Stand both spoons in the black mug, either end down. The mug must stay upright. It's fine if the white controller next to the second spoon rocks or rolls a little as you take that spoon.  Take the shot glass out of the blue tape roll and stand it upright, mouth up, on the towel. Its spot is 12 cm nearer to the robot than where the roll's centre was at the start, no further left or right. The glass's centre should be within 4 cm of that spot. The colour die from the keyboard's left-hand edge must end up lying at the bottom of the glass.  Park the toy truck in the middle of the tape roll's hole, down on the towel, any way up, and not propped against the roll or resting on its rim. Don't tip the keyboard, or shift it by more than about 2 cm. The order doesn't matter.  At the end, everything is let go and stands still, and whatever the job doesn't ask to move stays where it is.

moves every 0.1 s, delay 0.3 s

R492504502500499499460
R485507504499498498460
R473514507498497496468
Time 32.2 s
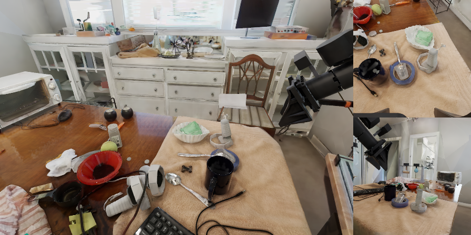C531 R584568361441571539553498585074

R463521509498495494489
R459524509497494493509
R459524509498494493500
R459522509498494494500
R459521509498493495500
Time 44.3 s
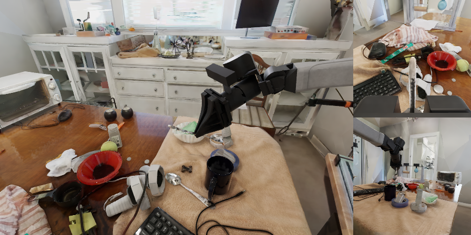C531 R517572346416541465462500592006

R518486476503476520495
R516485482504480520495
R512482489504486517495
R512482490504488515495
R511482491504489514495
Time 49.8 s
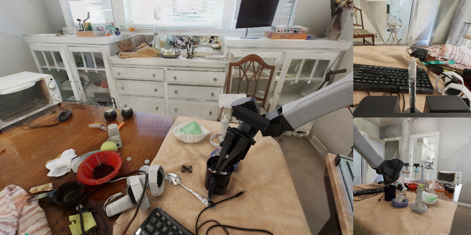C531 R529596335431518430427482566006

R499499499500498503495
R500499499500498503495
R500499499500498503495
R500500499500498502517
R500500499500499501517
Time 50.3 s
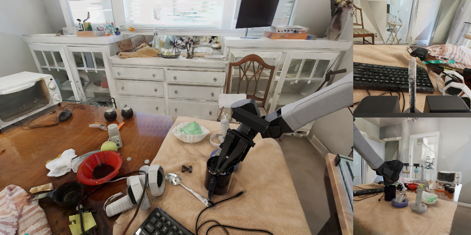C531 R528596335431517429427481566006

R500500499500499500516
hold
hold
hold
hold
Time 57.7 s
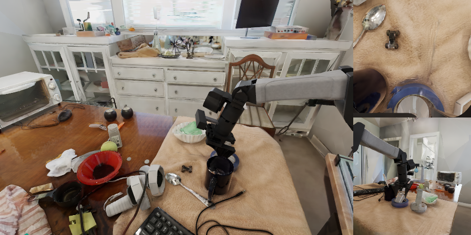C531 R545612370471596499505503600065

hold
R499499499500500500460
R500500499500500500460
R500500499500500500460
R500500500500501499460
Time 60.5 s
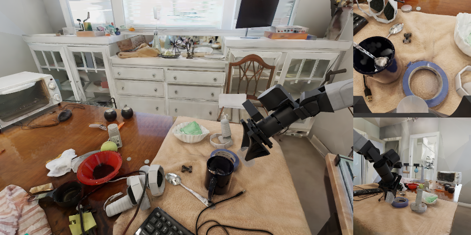C531 R565605362427568503507503600046

R503477490508495530490
R497481493509495524490
R491481498510495521490
R494489498509496518490
R499500496506497513490
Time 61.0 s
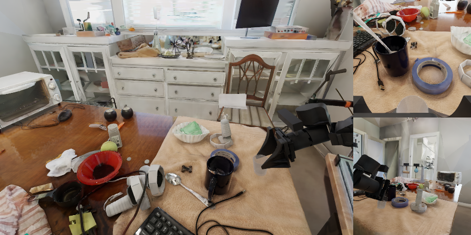C531 R574608357410543504507506600046

R501500496506498511490
R499493498506498511490
R498489499506498509490
R498490499504498507490
R500494497503498505490
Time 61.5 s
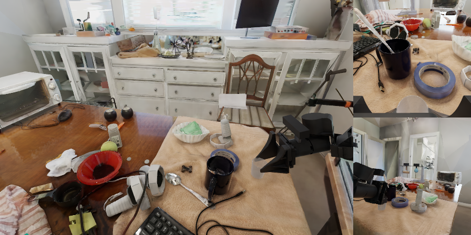C531 R573612356406533504505502600046

R501499496501498503490
R503501495
R503498495501498502490
R503498495
R504499495
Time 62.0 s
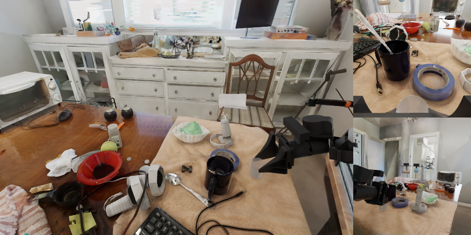C531 R572612357405530504505501600046

R504498495
R504498495
R504499495
R504499495
R503499496
R502499497
R501499498
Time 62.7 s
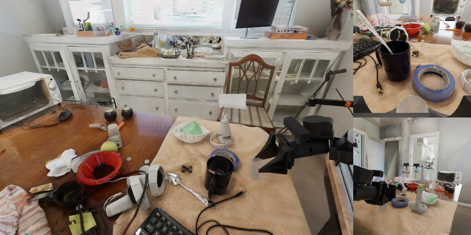C531 R572612356405529504504500600046

hold
hold
hold
hold
R500499501500500500525
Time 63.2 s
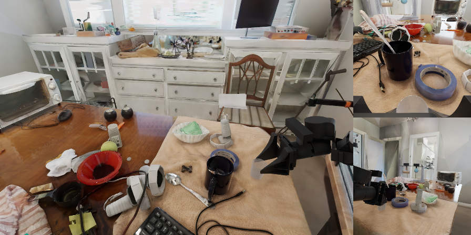C531 R573612355404529503503501600046

R499499501500500500525
R499499501500500500525
R499499501500500500507
R499499501
R499498501
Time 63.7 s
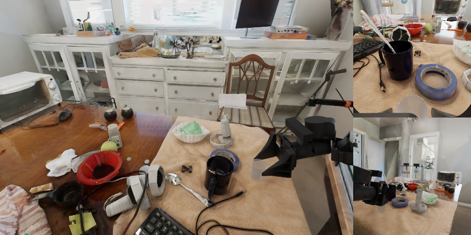C531 R573612355405530503503501600073

R499498501
R499498501
R499498501
R499490502502500503500
R500482502504500505500
R500464502508500509500
R501453500511500511500
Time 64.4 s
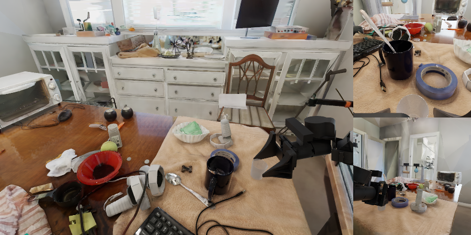C531 R573612355405530503503501600071

R495455486510498509469
R489466474508496505469
R482486464504495498482
R479498463501496494500
R477500469501499492500
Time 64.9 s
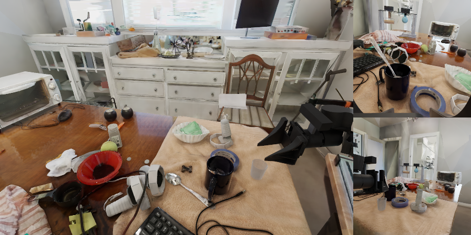C531 R570592353401513503502486599037

R484501483501502494500
R484499483502502494500
R482499480502501494500
R477496473502500494500
R481496479502500496500
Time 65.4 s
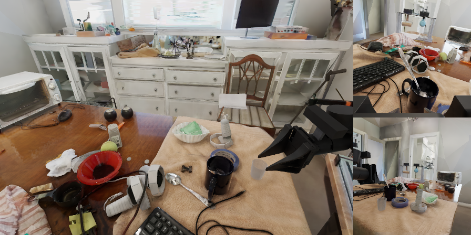C531 R562590338402518494491485598040

R481500482502501495500
R479506480502501493500
R475506473502500492500
R480505478502500494500
R478506482503500494500
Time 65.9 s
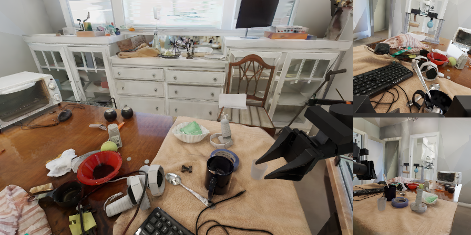C531 R554586327403522490486483598040

R474509483503500493500
R468511478503499493500
R465512474503498493500
R464514476503498494500
R462516479503498494500
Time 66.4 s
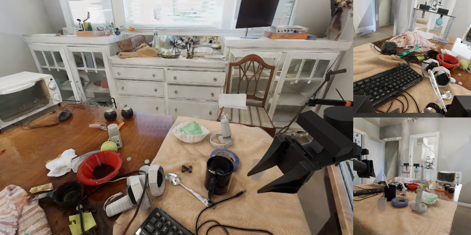C531 R544585316405527484479482596040

R474515488503500495500
R473517488503499495500
R470518487503499495500
R460520483503498495500
R470519486503498495500
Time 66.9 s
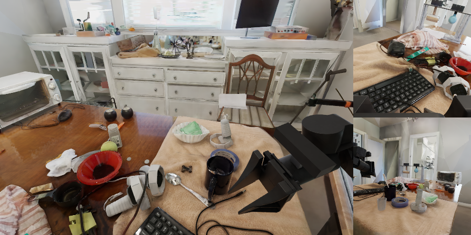C531 R532587307407532480473481594040

R472521486503498494500
R470522486503497494500
R461523482503497494500
R471523484503497494500
R473526484503497494500
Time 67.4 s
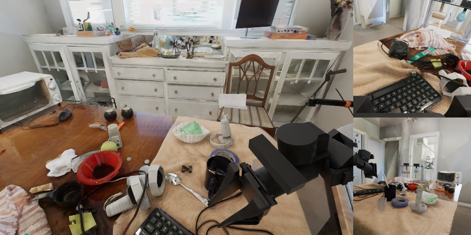C531 R518589302409535477469480593040

R471528485503497493500
R462528483503496494500
R472527486503497494500
R475532488503496493500
R473534491503496493500
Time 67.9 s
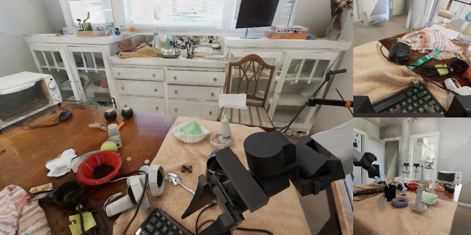C531 R503592296411538475465479591040

R465535491502496494500
R474535494502497494500
R481536496502497493500
R484534498502497493500
R482530499502498495500
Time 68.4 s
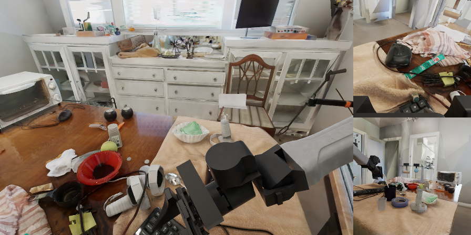C531 R490597293413540472461478590040

R485529501502498495500
R489530503502499495500
R491530503501499495500
R492529502501499495500
R492528501501499495500
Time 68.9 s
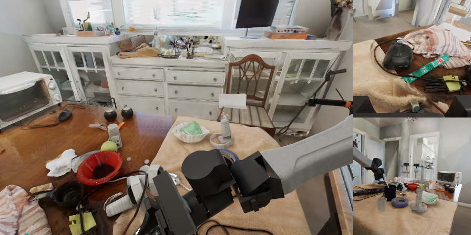C531 R483601292414542470458478588040

R493527501501499495500
R493527501501499496500
R495527501501500496500
R498527502501500496500
R500526501501500496500
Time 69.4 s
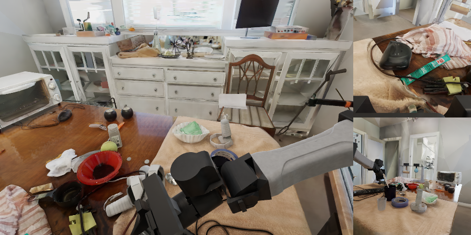C531 R480602293415543469458478588040

R500524501501500496500
R500523501501500496500
R500523501501500496500
R500521502501500497500
R501516501
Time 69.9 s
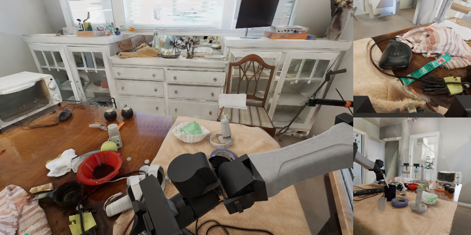C531 R479604293415543469457479588040

R500507501
hold
R499496500
R499496500
R499496500
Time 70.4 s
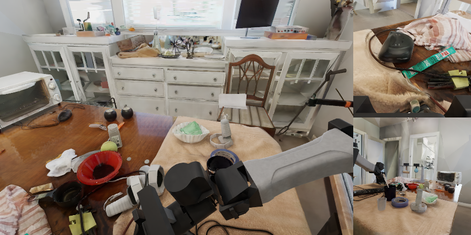C531 R480610293417547470456479588040

R499496500
R499496500
R499496500
R499496500
R499496500
R499496500
R500497500
R500498500
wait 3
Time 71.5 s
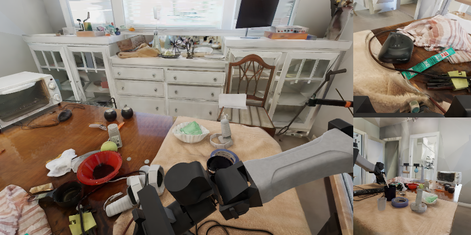C531 R479610293417546470457479588040

R497501501
R492502501
R486506501500500502500
R482511502
R486521502
R493530502500500496500
R501534501501500493500
